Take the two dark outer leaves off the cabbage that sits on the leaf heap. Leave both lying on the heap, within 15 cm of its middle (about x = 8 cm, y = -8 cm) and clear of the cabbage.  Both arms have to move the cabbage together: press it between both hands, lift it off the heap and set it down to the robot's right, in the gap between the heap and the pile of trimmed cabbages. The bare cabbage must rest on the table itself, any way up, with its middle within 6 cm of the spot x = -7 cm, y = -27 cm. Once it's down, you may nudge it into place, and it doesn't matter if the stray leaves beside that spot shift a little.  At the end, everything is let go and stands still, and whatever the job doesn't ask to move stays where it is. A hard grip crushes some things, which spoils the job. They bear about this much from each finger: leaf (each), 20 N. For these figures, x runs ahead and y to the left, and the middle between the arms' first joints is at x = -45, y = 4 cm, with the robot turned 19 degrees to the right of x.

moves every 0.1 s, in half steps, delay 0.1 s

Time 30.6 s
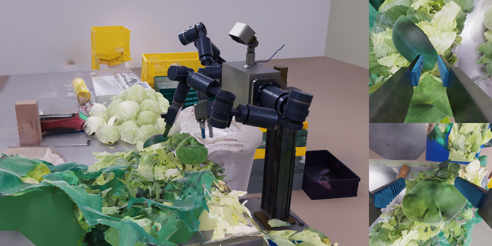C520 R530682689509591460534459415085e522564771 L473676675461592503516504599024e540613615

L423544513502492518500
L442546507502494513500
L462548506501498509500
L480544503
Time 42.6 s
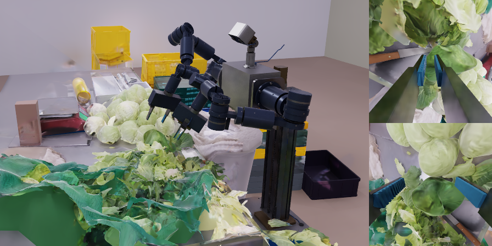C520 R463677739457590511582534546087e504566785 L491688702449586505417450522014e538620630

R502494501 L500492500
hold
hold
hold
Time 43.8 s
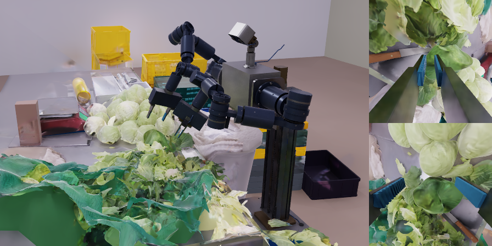C520 R463676739457590511582534546087e504565786 L492686703449586506417449522014e538618630

hold
hold
hold
hold
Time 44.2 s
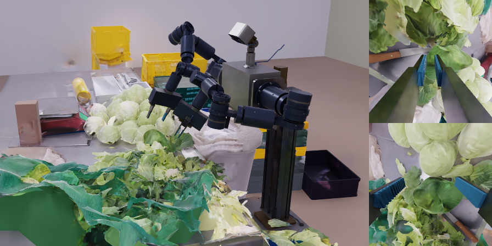C520 R463676739457590511582534546087e504565786 L492686703449586506417449522014e538618630

done
